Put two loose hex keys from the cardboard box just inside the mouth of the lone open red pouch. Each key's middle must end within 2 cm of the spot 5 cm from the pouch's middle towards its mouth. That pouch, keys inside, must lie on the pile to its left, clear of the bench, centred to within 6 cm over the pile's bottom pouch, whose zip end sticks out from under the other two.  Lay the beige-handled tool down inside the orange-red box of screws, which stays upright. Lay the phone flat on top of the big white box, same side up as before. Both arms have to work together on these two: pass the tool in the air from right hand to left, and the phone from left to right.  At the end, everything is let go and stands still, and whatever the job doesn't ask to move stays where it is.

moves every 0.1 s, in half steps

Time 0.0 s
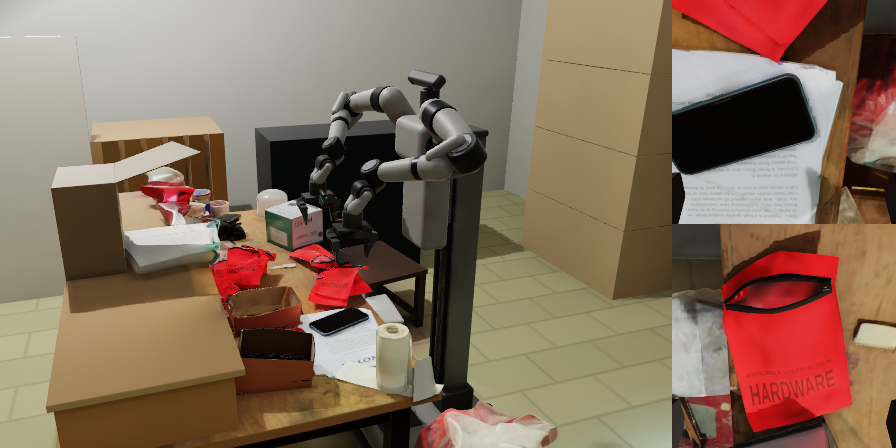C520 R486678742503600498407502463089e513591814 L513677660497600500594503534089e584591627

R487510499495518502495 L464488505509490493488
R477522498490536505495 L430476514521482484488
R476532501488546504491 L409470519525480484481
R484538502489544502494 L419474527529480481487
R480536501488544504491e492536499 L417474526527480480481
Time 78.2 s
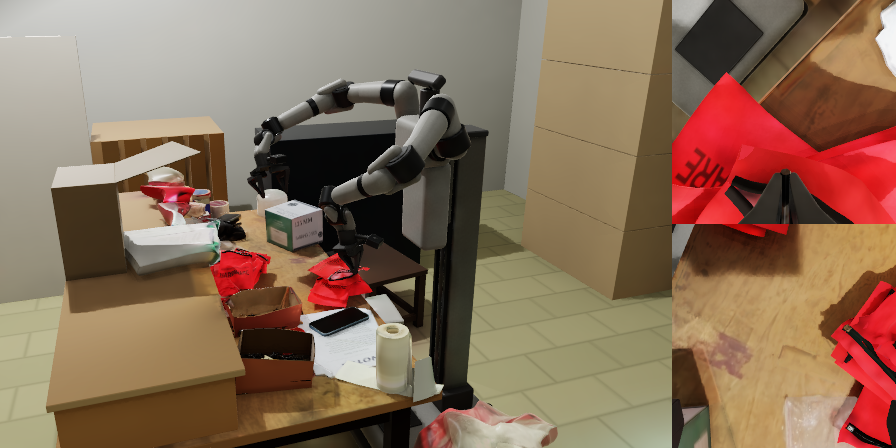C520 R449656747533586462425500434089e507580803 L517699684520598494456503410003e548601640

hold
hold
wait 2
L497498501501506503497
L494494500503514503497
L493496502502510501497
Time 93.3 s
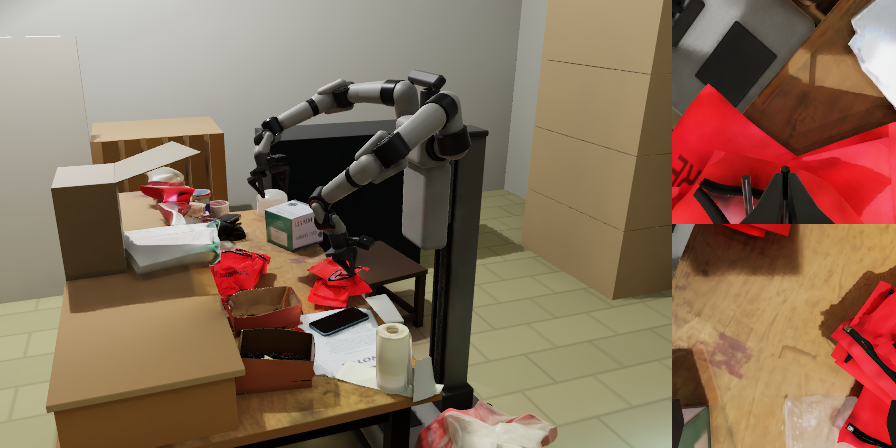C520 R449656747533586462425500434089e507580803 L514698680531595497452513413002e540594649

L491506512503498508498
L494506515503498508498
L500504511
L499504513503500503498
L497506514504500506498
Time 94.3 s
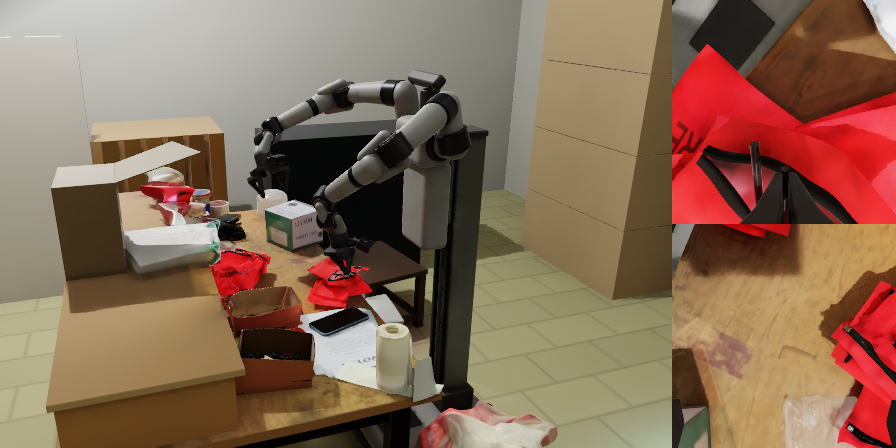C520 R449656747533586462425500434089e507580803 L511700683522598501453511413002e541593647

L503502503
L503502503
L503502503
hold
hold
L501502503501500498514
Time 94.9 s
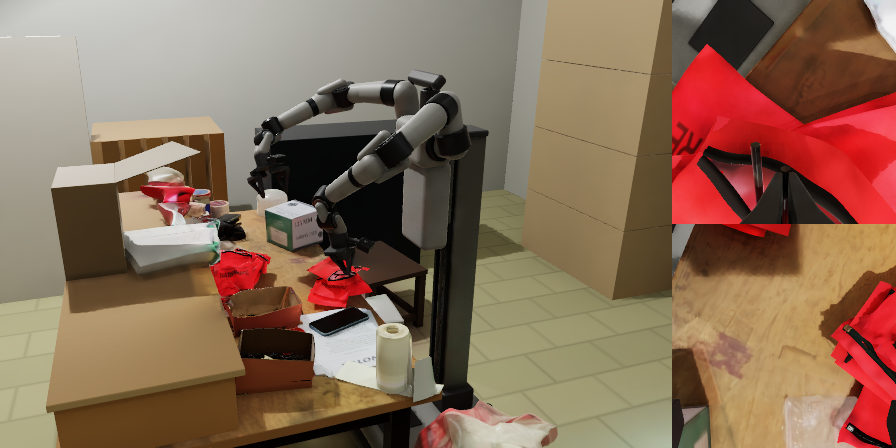C520 R449656747533586462425500434089e507580803 L511700683522598500453511413003e541593647

L501500503501500498510
L500500500500500500507
hold
hold
hold
L502486494502498501500
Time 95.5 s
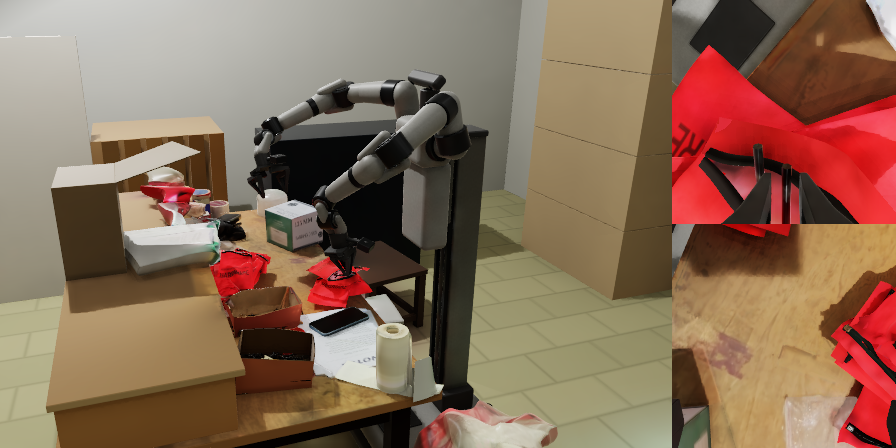C520 R449656747533586462425500434089e507580803 L511700683522598501453511413012e542593647

L506474490
L517478489504498500500
L520488493506498502500
L525498497
L521500495504498501494
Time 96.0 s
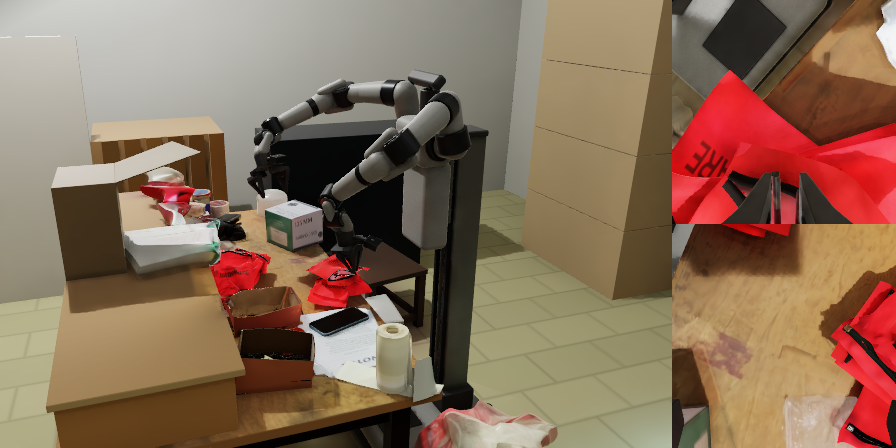C520 R449656747533586462425500434089e507580803 L516697682522597505454515412010e546591644

L511498498504498501494
L510498497
L511498498502500501500
L511498498504500501500
L510498497
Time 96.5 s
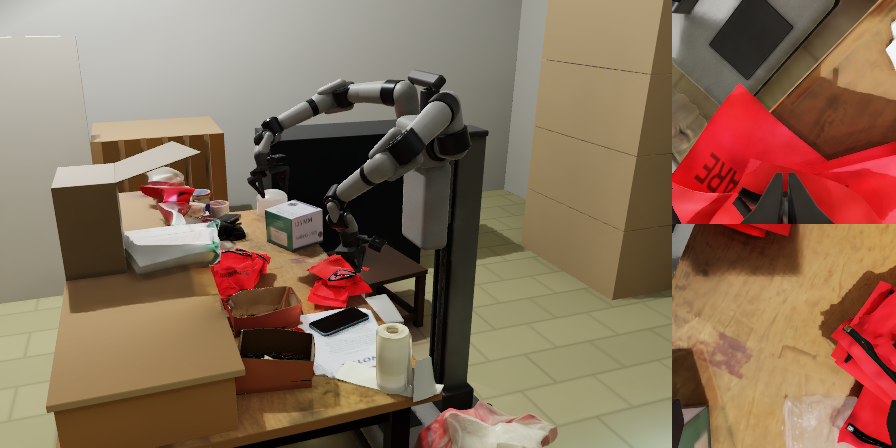C520 R449656747533586462425500434089e507580803 L519697682522597507455516412002e548590642

L507498498
hold
hold
hold
hold
hold
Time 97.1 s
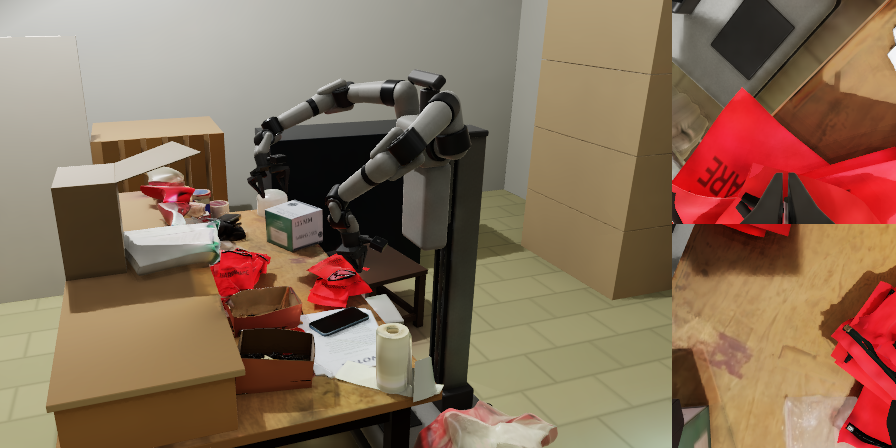C520 R449656747533586462425500434089e507580803 L520697682521597508455517412002e549590641

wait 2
L500508500
L500514500
L497518501500498500496
L499520504
L494516504
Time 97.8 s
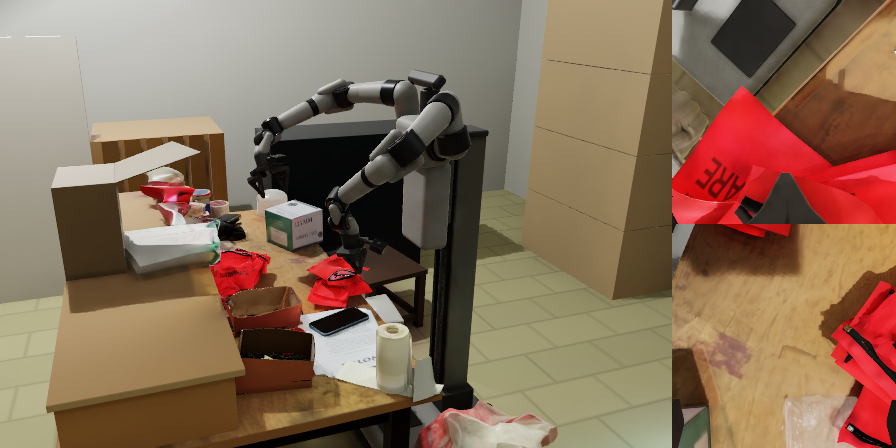C520 R449656747533586462425500434089e507580803 L520699683521597508455517412000e548591642

L490510503
L488508504
L488506504
L490504503
L490504503
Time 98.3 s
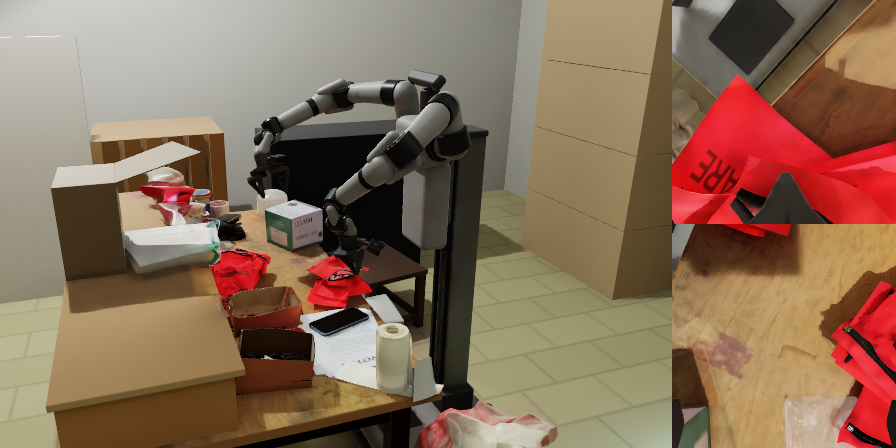C520 R449656747533586462425500434089e507580803 L518700683520598508455517412000e547592643

L490506503
L490504503
L495502502
hold
hold
hold
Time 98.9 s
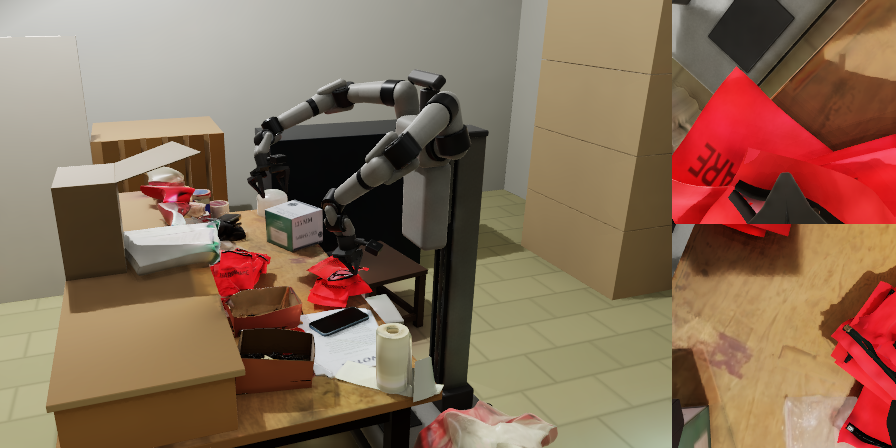C520 R449656747533586462425500434089e507580803 L517700684520598508455517412000e546593643

hold
hold
hold
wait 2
L503482493500498500514
L508464484501494503506
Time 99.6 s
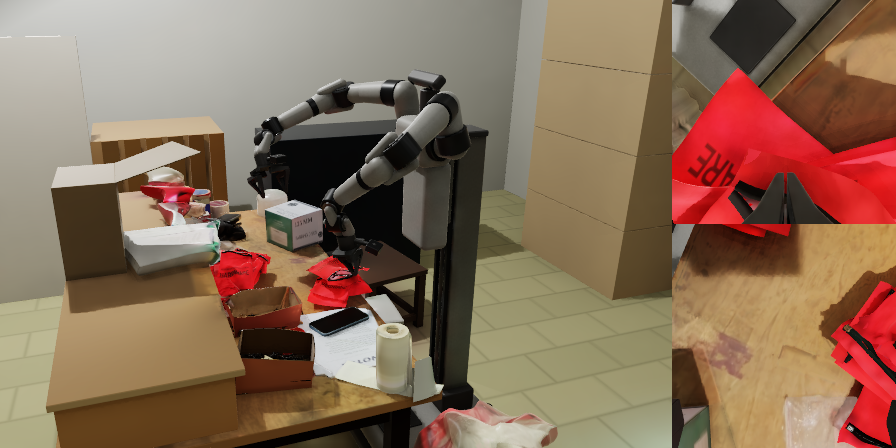C520 R449656747533586462425500434089e507580803 L517699683521597509456517412004e547592642

L500454461502474507520
L490452447503456514514
L486472435500446517525
L491486434500444517517
L496500437498444516523
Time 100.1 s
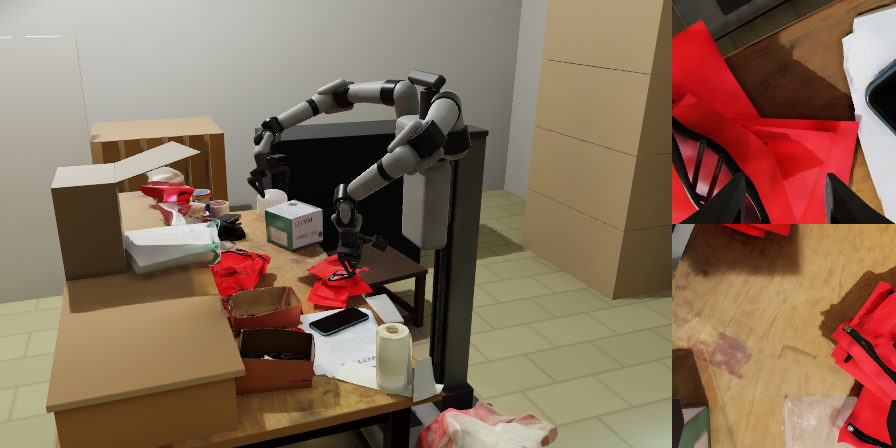C520 R449656747533586462425500434089e507580803 L514693670504599515493515401038e562584636

L501506436496446516515
L498510437496446516522
L500512438498446516516
L506516440499446515523
L506518440499446515515
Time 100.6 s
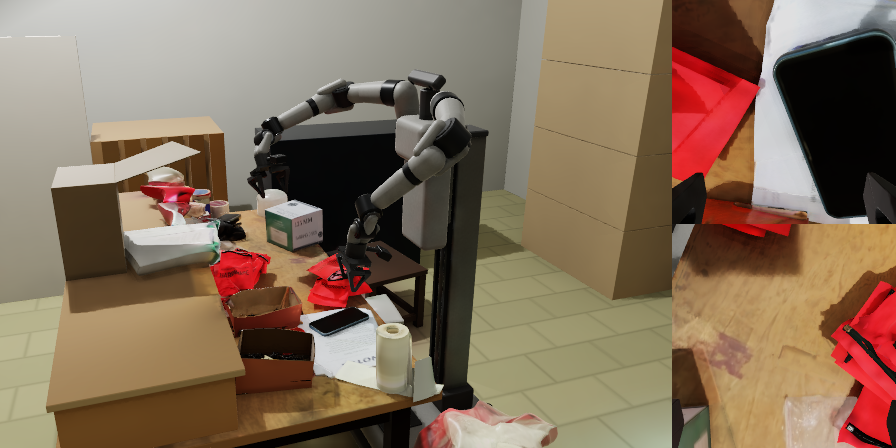C520 R449656747533586462425500434089e507580803 L512695653482598508539514409073e575583632

L502526445499450515519
L505536448498454512513
L509564459497466507507
L508586462499478504500
L507562481500490500500
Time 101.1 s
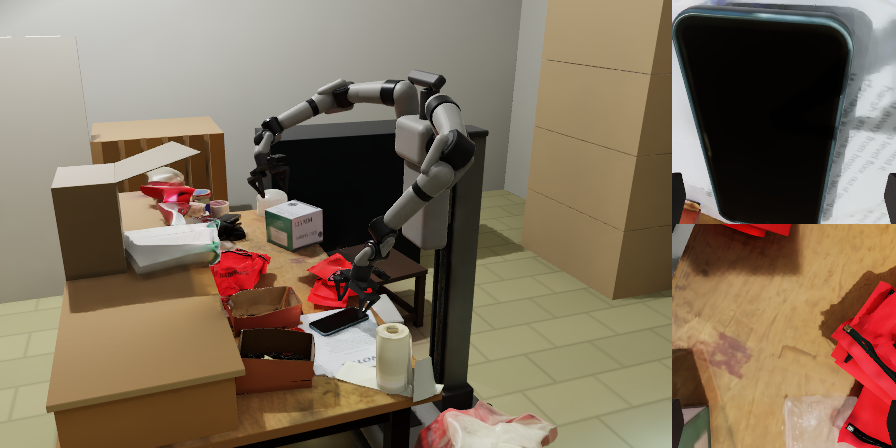C520 R449656747533586462425500434089e507580803 L512707641473596499563516425088e577589629

L501520503
L491494507
L492492505
L492494505
L492494505
L495496502
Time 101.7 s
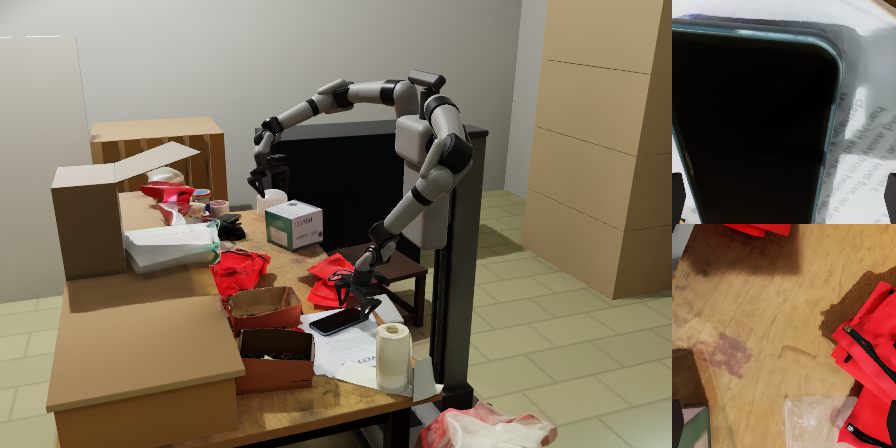C520 R449656747533586462425500434089e507580803 L513710640474597498565516425088e576592629

L497496503
L497498503
hold
hold
hold
L499504502
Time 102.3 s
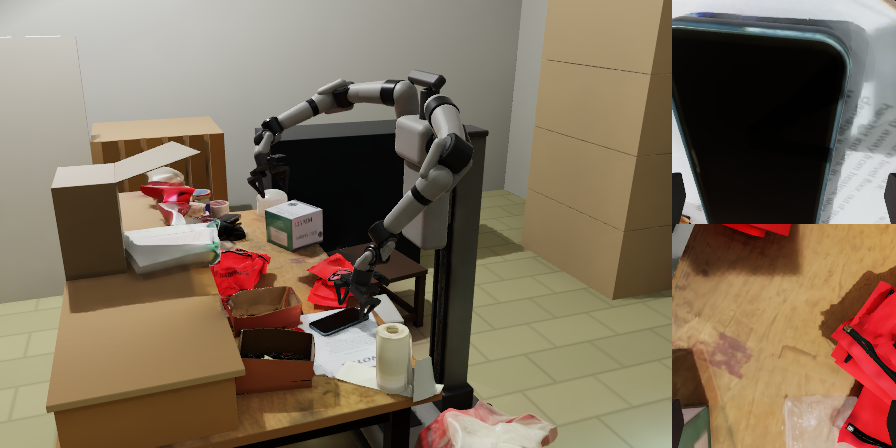C520 R449656747533586462425500434089e507580803 L513710641474597499564516425088e576592629

L499508504
L500512504500502500500
L500514504
L504516506
L504516501
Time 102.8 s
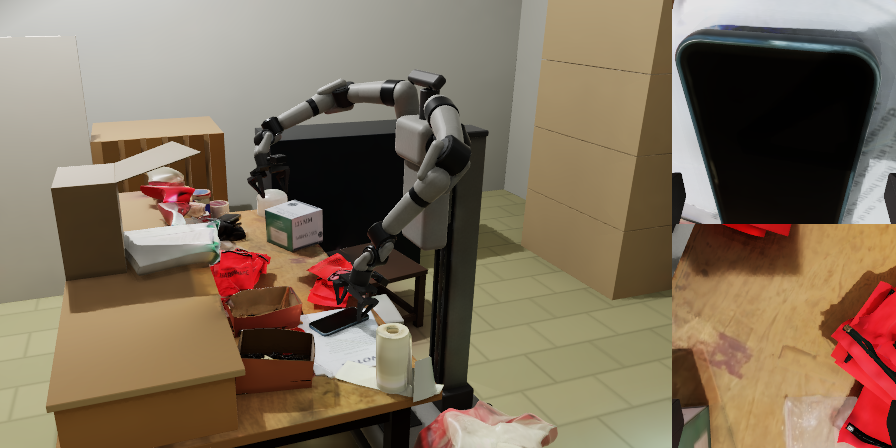C520 R449656747533586462425500434089e507580803 L512711643473596500563518424088e575593629

L503516499500500500500
L503516499
L504516500501502498500
L502514501
L499512502
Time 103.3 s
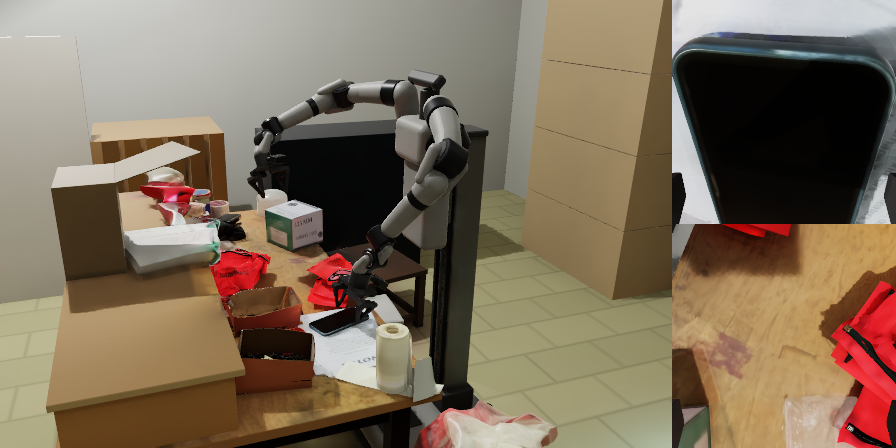C520 R449656747533586462425500434089e507580803 L510714644472596500562518423088e574595629

L502510505
L502508505
L499506504
L498506506
L498508506495498496500
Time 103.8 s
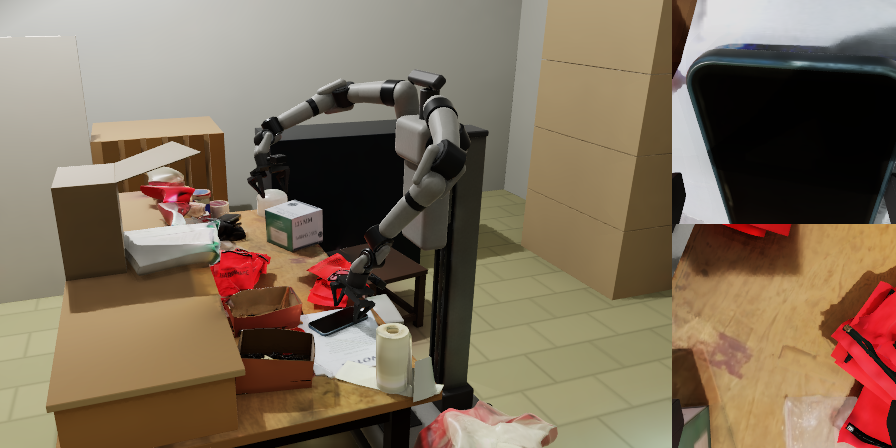C520 R449656747533586462425500434089e507580803 L509714646472596500561517423089e572596630

L500510506492498493500
L502512505488500487500
L503514503483500483500
L503514503486500486500
L500512500488498491500
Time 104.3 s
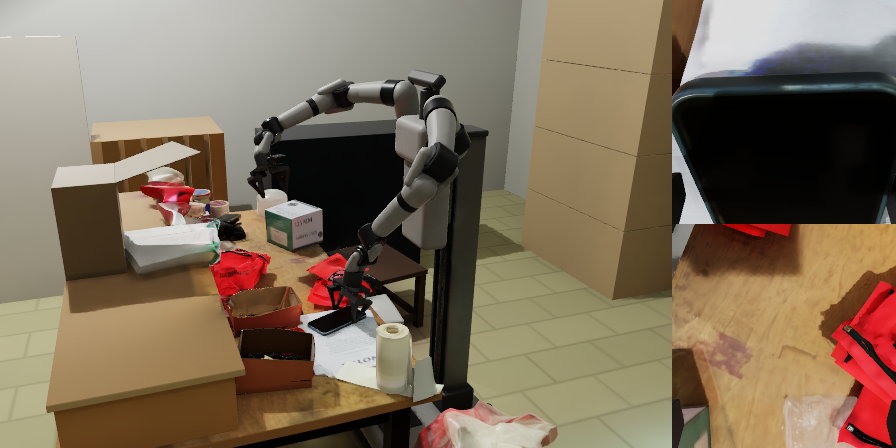C520 R449656747533586462425500434089e507580803 L509717648481598489562504422089e568598631

L504510495491498495500
L506508496497498497460
L508506495499498497460
L507504494499498497460
L507504492499498497460
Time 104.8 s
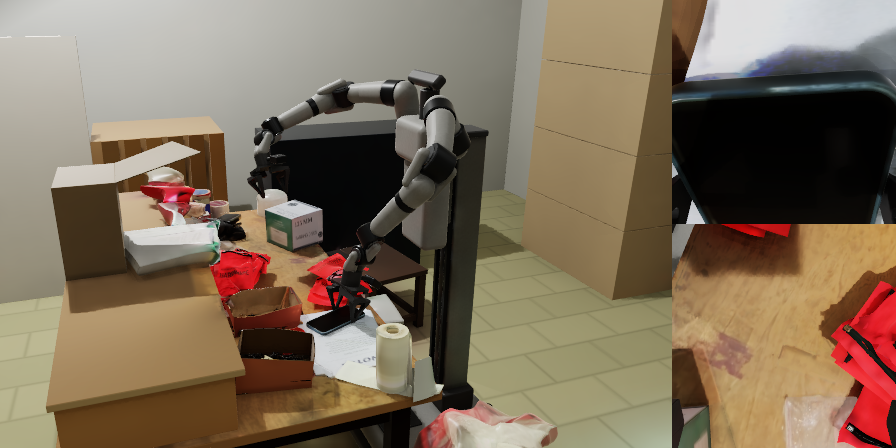C520 R449656747533586462425500434089e507580803 L508717648482597487562502422083e567598631

L507506494499498497460
L507504494
L505504493
L505502493
L504502495
L504502495
L504502495
L503502497
L503502497
L503462499499502497490
L503424499
L494396515501518503490
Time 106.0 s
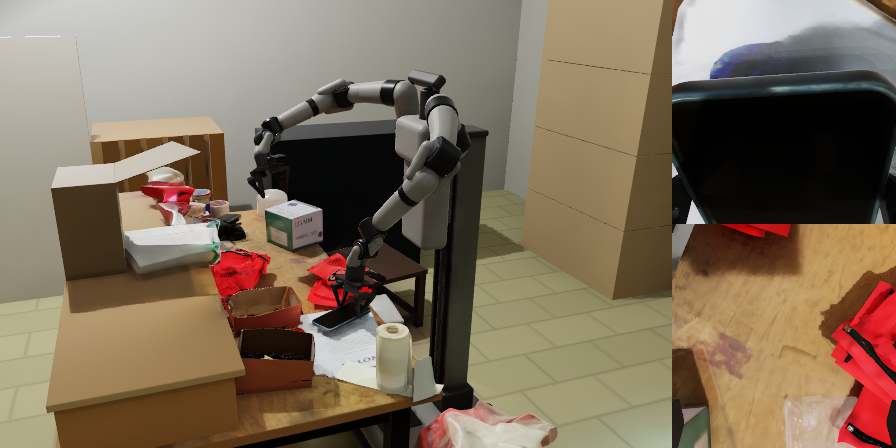C520 R449656747533586462425500434089e507580803 L512713646487598486563497422083e569594631

L476388529502532507490
R520510469497494497500 L479396543502544507490
R541518438493488491500 L485404550502550505490
R556526416490484488500 L489422556501552503490
R554524416490486488500 L484432558500552504490
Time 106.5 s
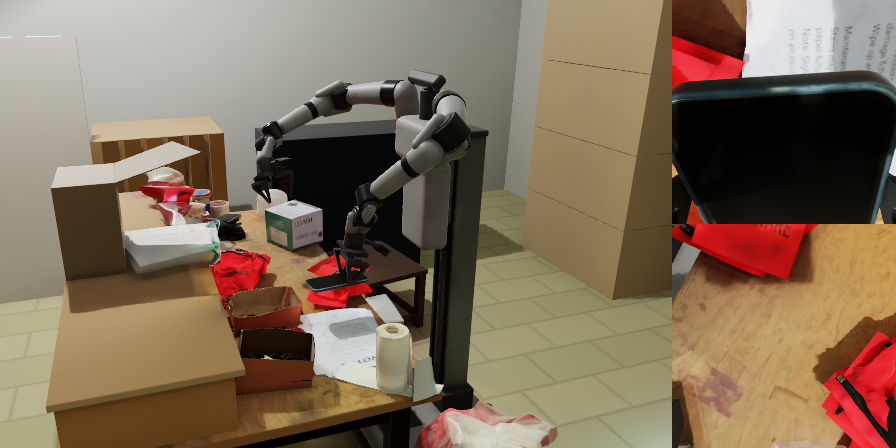C520 R456658735540583461431500428089e505582800 L510689656482598493528498404083e574578633

R553532422492486486500 L486448563502552505490
R553530422490486488500 L489456569505554504490
R555528418490486488500 L492466570504554501490
R555526418490486488500 L492470570501554503490
R555526418490486488500 L491474574503554503490
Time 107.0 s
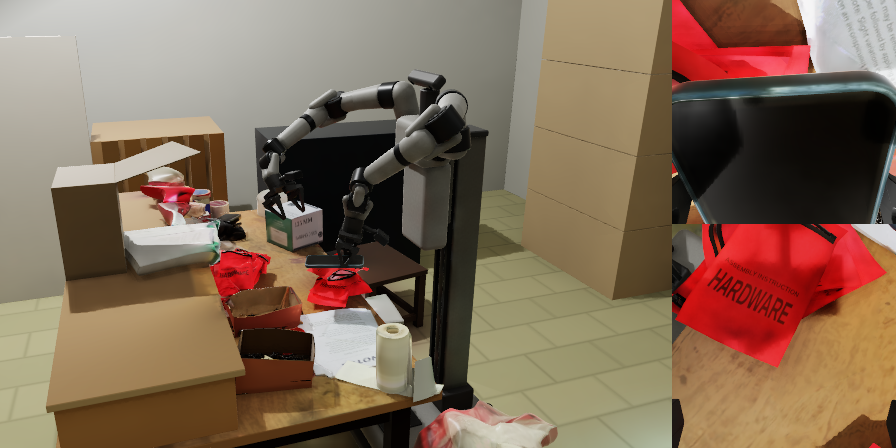C520 R469665716553575461441501419089e500589793 L509682669480598502484499401083e570574636

R555526418491486486500 L490476576504554501490
R553526418490486488500e479554466 L491476574504554501490
R552526419490486488500e479556464 L491474574503556503490
R535522458495492492500 L496480550504534501490
R518512487500496496500 L496486526502512501490
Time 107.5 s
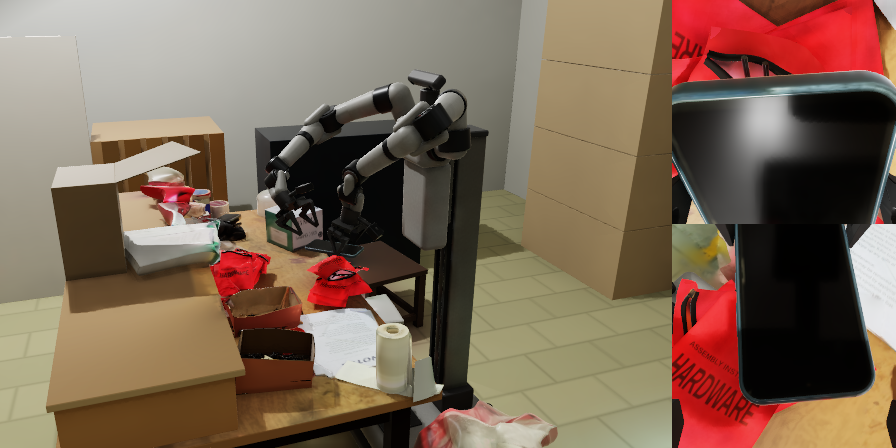C520 R481669699564566462450499413089e495599785 L508679682482598510450500414083e564573639

R498506506 L498490512
R495502507 L498490512
R493502506 L496490509
R495502507 L496490509
R496502505 L498492510
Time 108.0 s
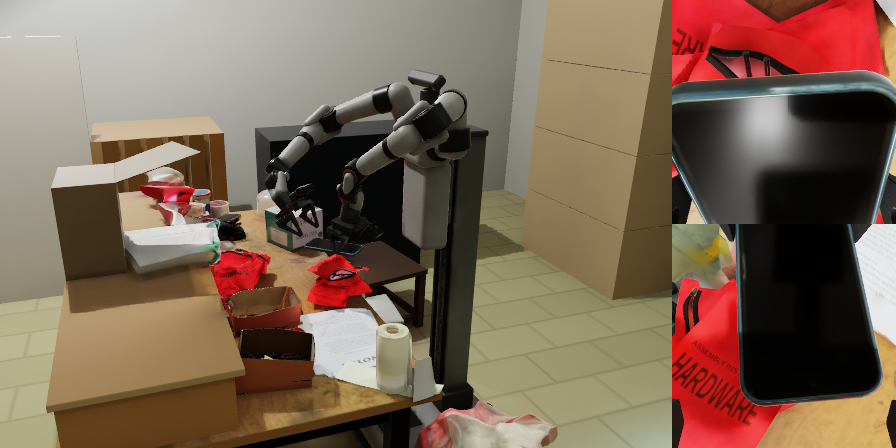C520 R481670699564566462450499414089e495599785 L507678682482598510449499414083e564573639

L500496506
L500498504
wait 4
R501520492500494500500
R501540481500486500500
R515538472499484497500
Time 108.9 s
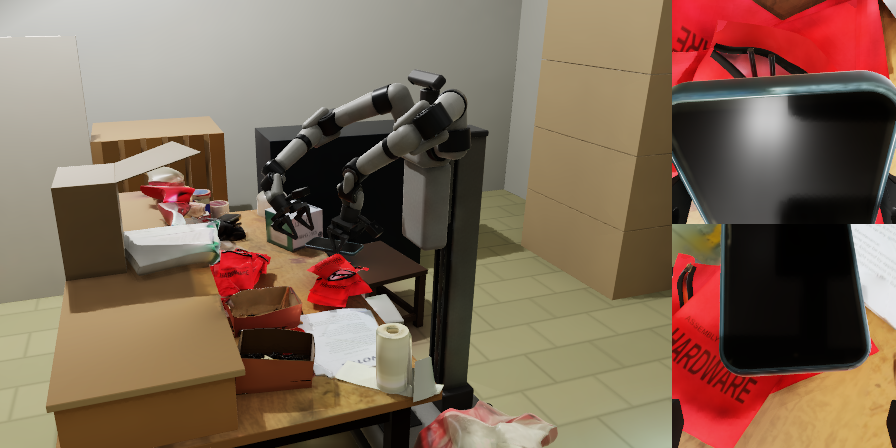C520 R477673699563569464451499413089e494601783 L507678683482598510449500414083e564573639

R537534469498486495500
R538518474496492499500
R533508481
R532502482
R520500488
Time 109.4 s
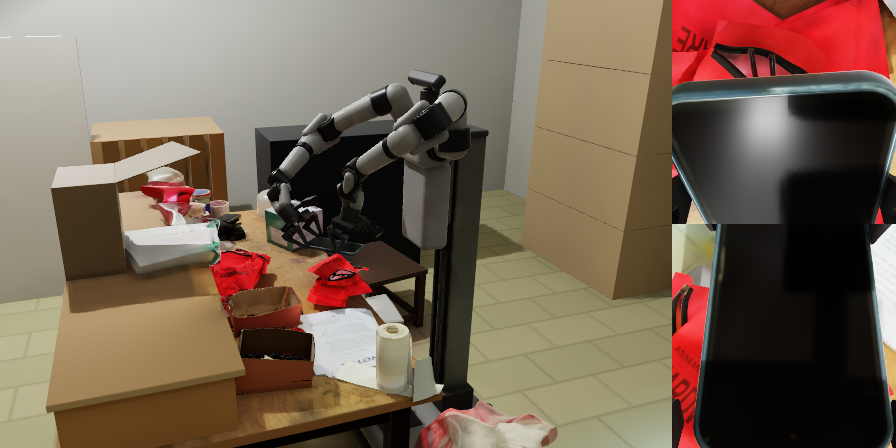C520 R486678694567567468457500410089e494605779 L507678683482598510449500414083e564573639

R516502491
R517502489
R520500488
R514498491
R512498490
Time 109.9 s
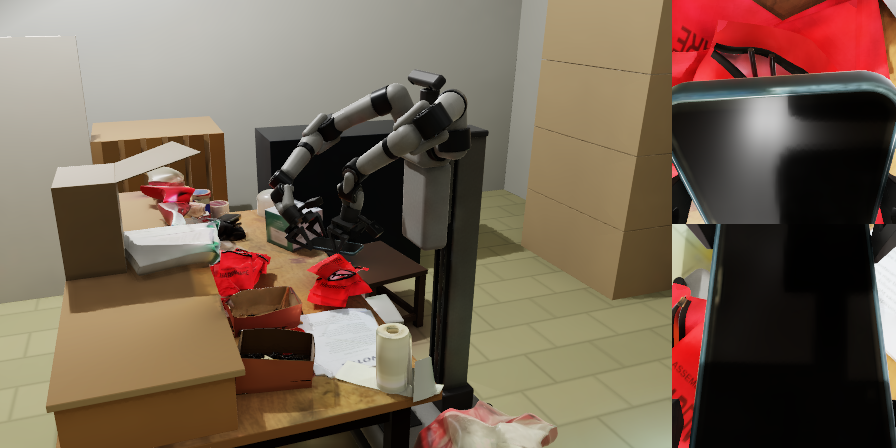C520 R489678693568567468458500409089e494605779 L507678683482598510449500414083e564573639

R514500491
R516502491
R514500492
R509498493500500500460
R504498495500500500460
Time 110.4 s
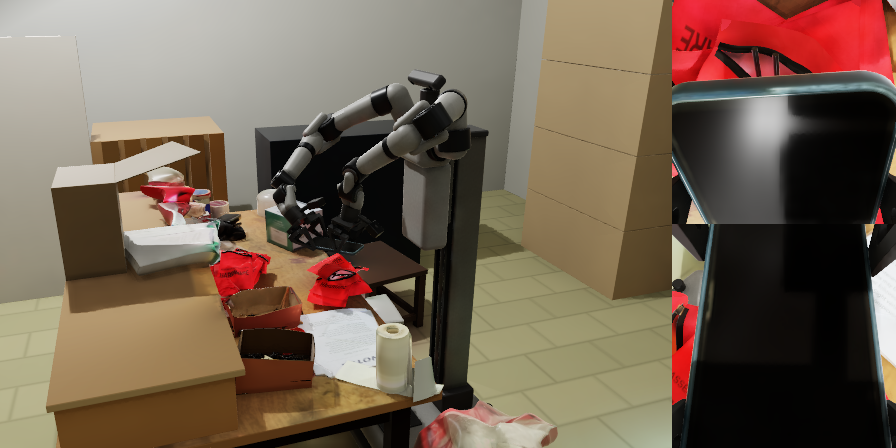C520 R490679692567567468457500410081e494605779 L508678683482598511448500414083e564573639

R506498496500500500460
R505500498498500499460
R505500498498500499460
R506500496
R506498496
R503498497
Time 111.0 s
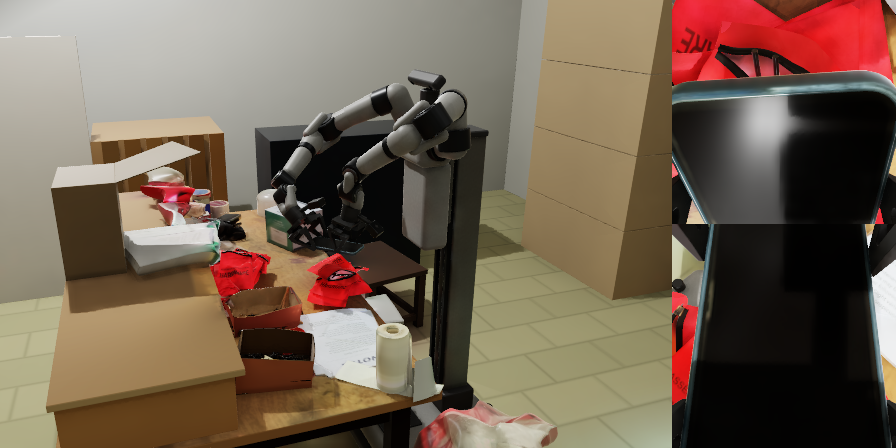C520 R491679692567567468457500410081e494605779 L508678683482598511448500414083e564573639

hold
hold
L498500499500500500514
L498500499500500500508
L500500500502500501507
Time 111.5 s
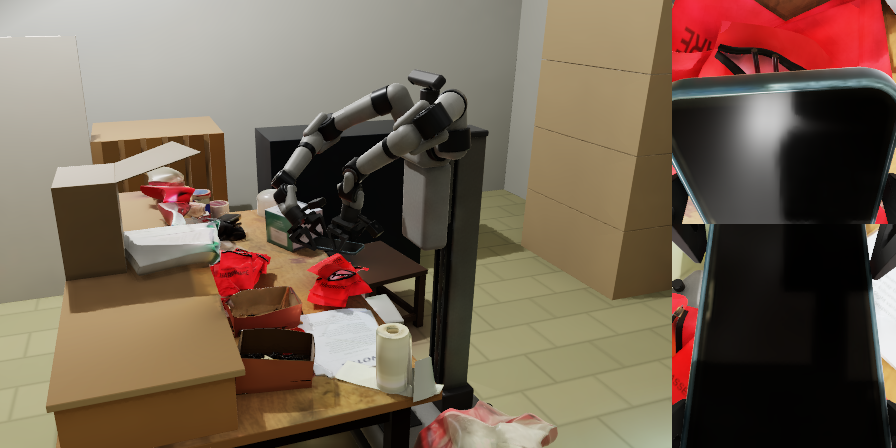C520 R491678692567567468457500410081e494604779 L508678683482598511448500414086e564573639

hold
hold
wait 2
L505470498
L510438495
L539424476
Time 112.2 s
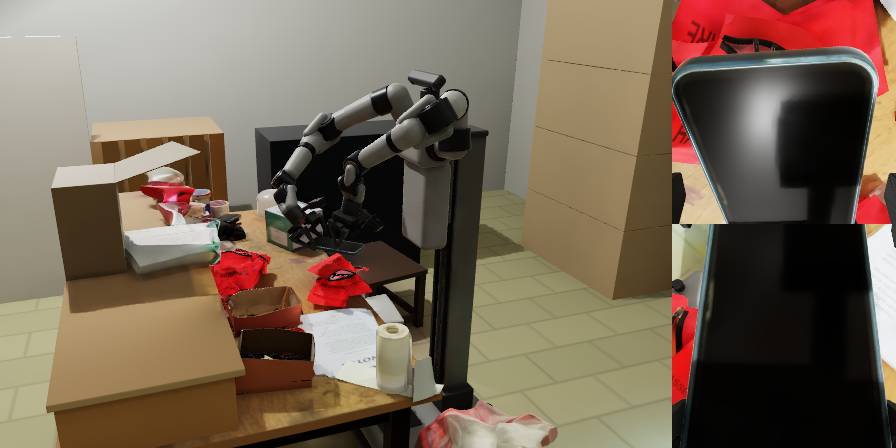C520 R491678692567567468457500409081e494604779 L508672682482598511449500414089e567570639

L570434458
R494498538500520500490 L556468461
R486496576500538500490 L516488485
R472496607504550500490 L497496503
R462492603504552501490 L500500504
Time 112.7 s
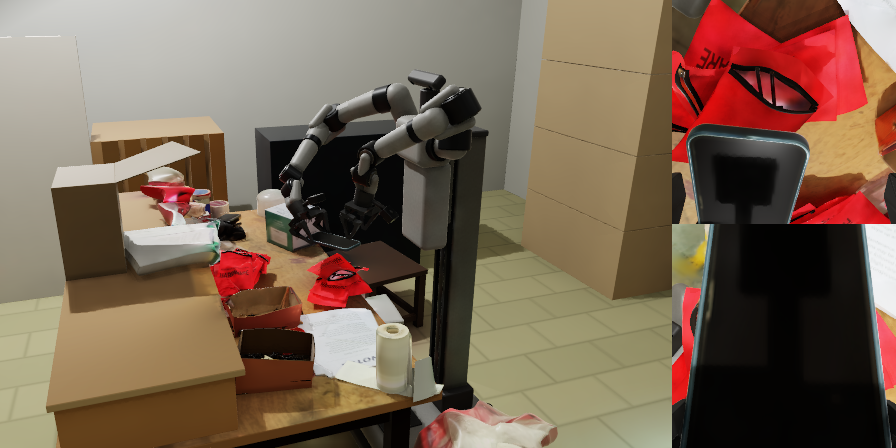C520 R489678706558566452436500423081e499597793 L517664676482598511449500414089e581564640

R469486597502550501490 L500500504
R472488596502550501490 L500500504
R474490597502550501490
R472492601504550501490
R472490601504550501490
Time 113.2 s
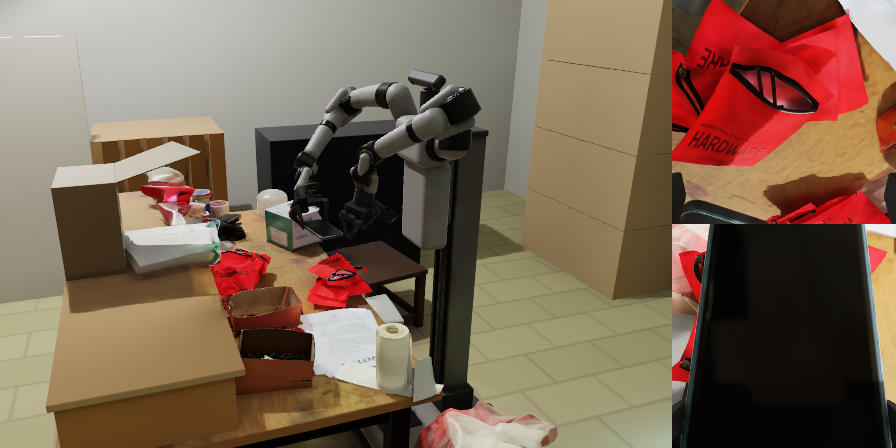C520 R484677729533566433410500456081e514586811 L517664677482598511449500414089e581564640

R473488599502550501490
R473490599502550501490
R475490600502548501490
R476486596499548502490
R477484594499548502490
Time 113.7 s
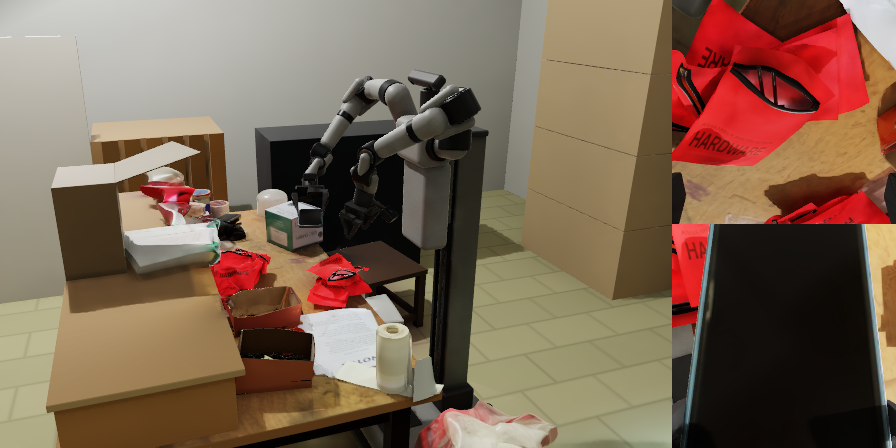C520 R479675752505567426400501494081e528578820 L517664677482598511449500414089e581564640

R477486594499548502490
R476488596499548502490
R478488597499548502490
R479490599500548500490
R480494602500548500490
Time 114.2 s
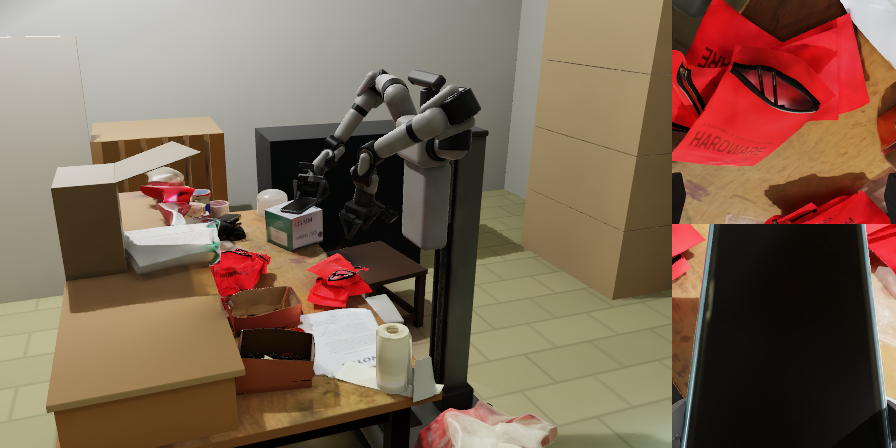C520 R472672777471566431408501539081e540573823 L517664677482598511449500414089e581564640

R478496601502546501490
R480510604502542501490
R480522602502536501490
R483544601503528499490
R485558595501522498490
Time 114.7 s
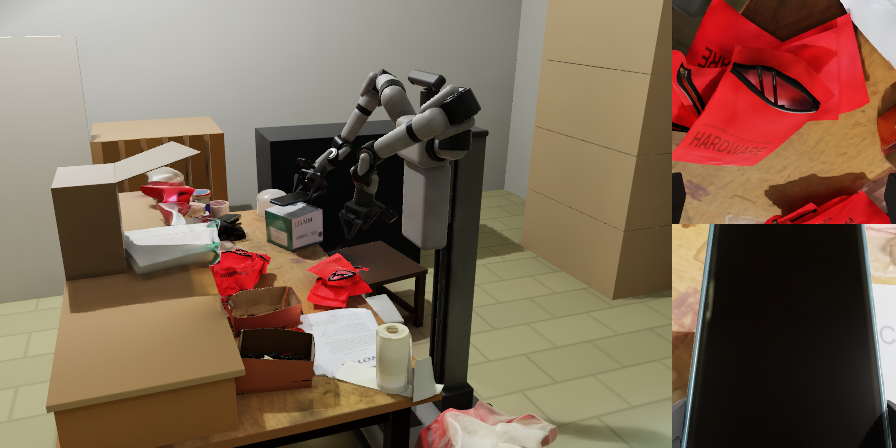C520 R467675801451566444424499565081e542573823 L517664677482598511449500414089e581564640

R493544551501510498490
R502518507
R495498490
R493494491
R494494493
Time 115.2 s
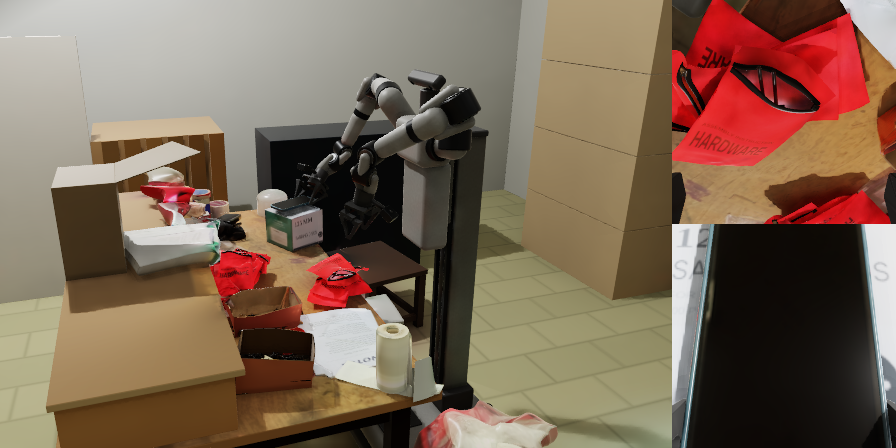C520 R467682809449568447428500570081e537576823 L517664677482598511449500414089e581564640

R494494493
R496494494
R497496497
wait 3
R502504501
R501508503
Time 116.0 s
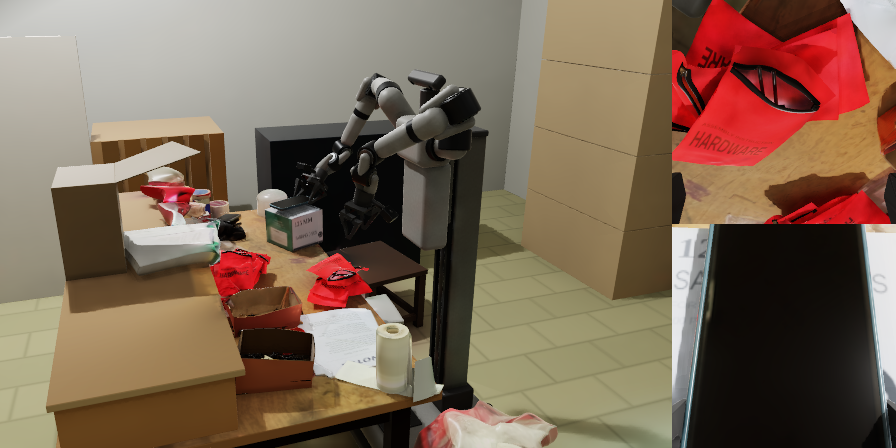C520 R466681808449567446428500569081e537576823 L517664677482598511449500414089e581564640

R503512503
R505512504
R503512508
R503514508
R503516508
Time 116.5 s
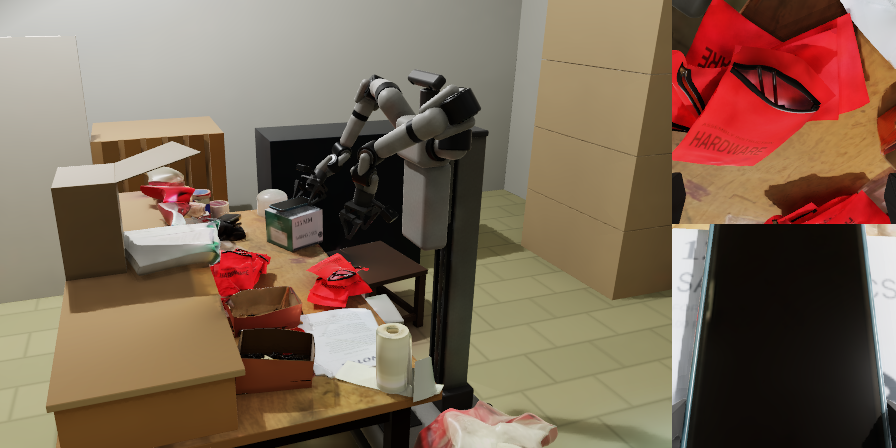C520 R466683807449566445426500568081e536578823 L517664677482598511449500414089e581564640

R503512508
R501512509
R501514509
R499514508
R502510507
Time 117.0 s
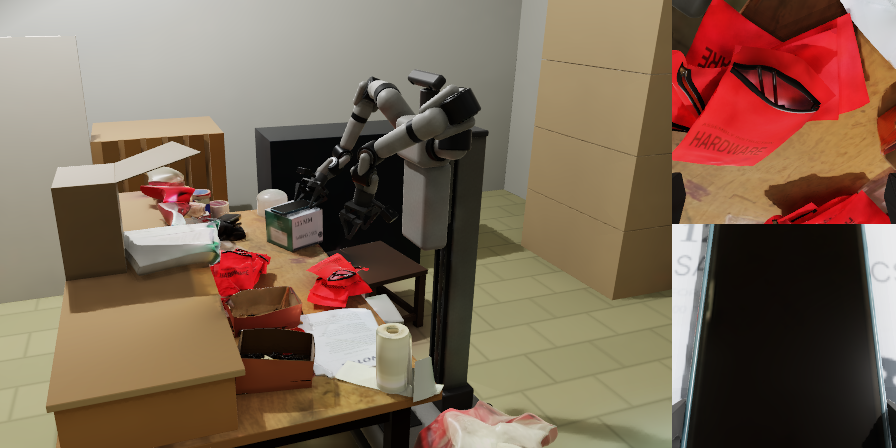C520 R467685807450567445426500568081e534579823 L517664677482598511449500414089e581564640

R502512507
R499514508
R499516508
R500500500500500500490
R500500500
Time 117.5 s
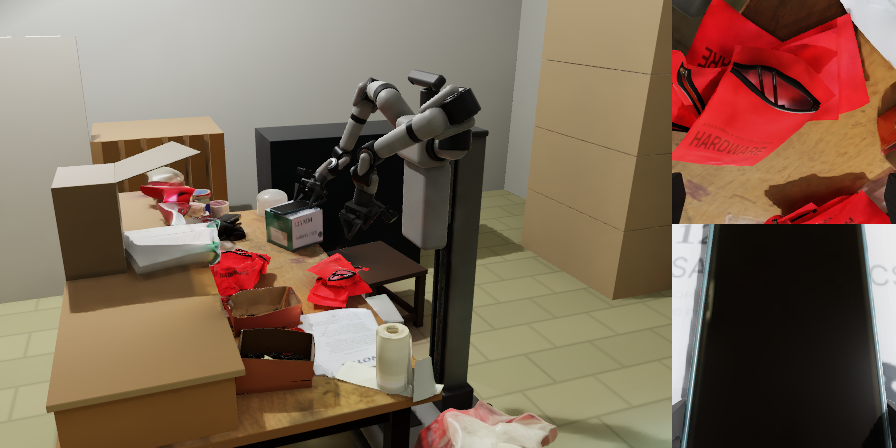C520 R466686807449566445426500567081e533580823 L517664677482598511449500414089e581564640

R501504503
R505506504
R505506504501502498514
R504506506501502498510
R505506504501500498509
R505506504
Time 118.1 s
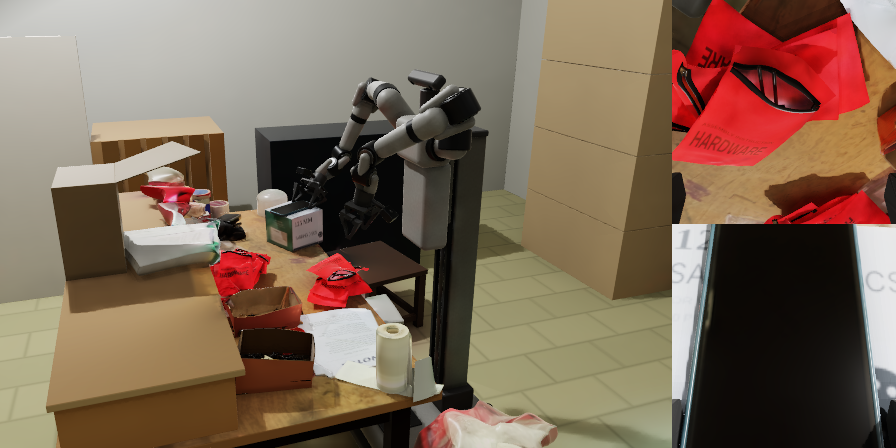C520 R466685807449566444426499567089e533580823 L517664677482598511449500414089e581564640

R503504503
R502502501
R502502501
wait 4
R503470503
R505440504
R517408517
R520388531
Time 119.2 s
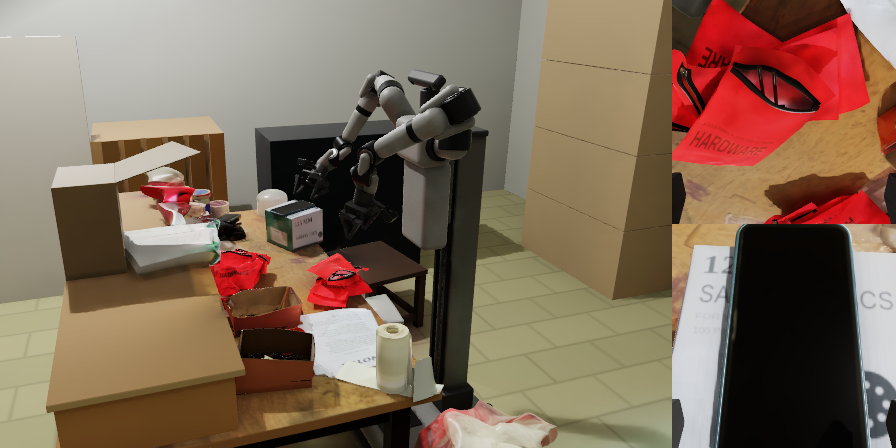C520 R468677807451566444425501567089e540574823 L517664677482598511449500414089e581564640

R513426527
R502470511
R500498496
R503502493
R502500494
R502500494
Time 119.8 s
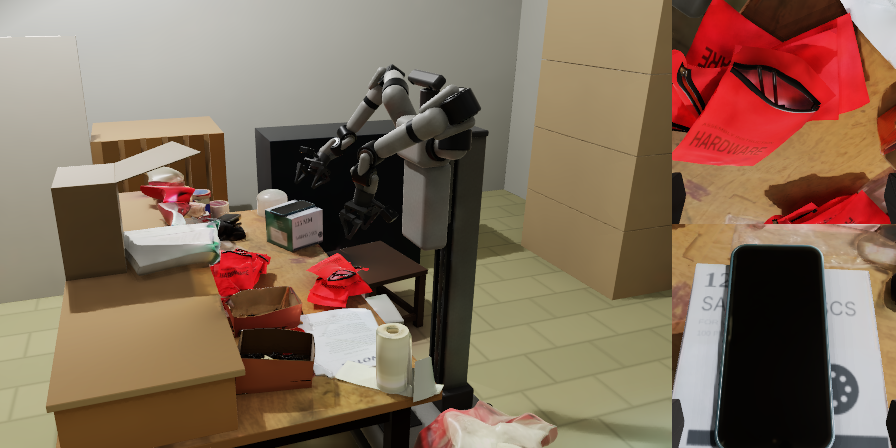C520 R469667811448566445427499568089e549568823 L517664677482598511449500414089e581564640

R501500496
hold
hold
hold
L473506504505486504490
L448512508510472508490
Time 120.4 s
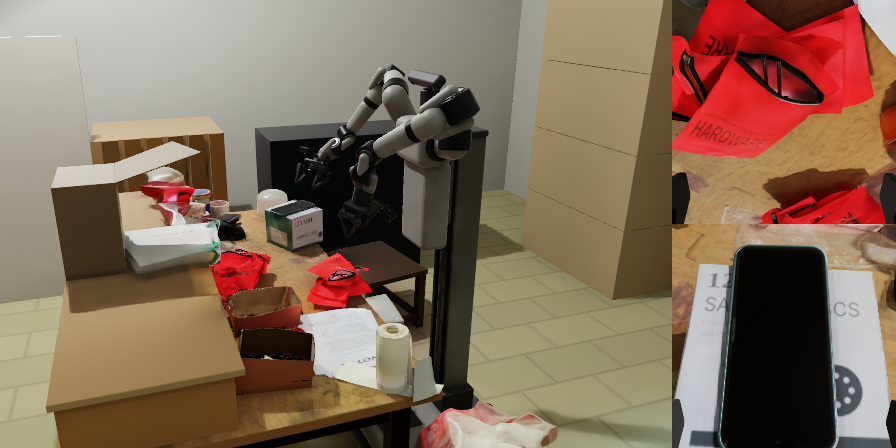C520 R469667811449566445426499568089e549568823 L514664679479597513453502412081e580565639

L432518504509466510483
L436522499510466508490
L434520505512468509484
L437522504512466509490
L437522502512466509484
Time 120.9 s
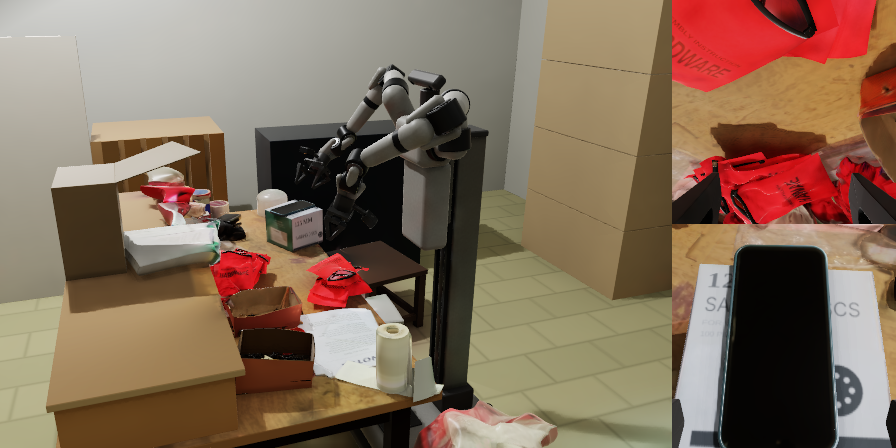C520 R469667811449566445426499568089e549568823 L497667681466593515480509402054e571571637

L437522502512466507489
L434524500510466508483
L431528501510466508490
L435532501510468506484
L434536498510470506490
